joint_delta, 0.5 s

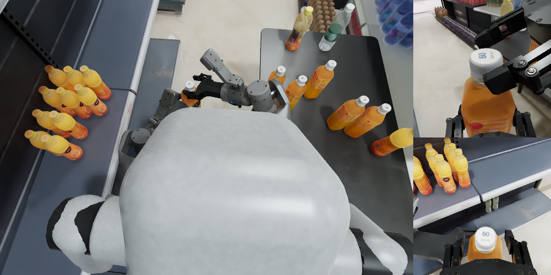R joints 26 11 -35 -99 9 46 35, 456 125 254, 37 83 -43, 91 -41 0, 59. L joints 18 16 3 -113 -9 17 -23, 457 133 164, 84 -49 -25, -50 -86 0, 61. Camera 17 26 894, 37 4 -93, 11 -99 0

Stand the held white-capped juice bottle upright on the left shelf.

R441624597392546508557502 L661440465417527441618460
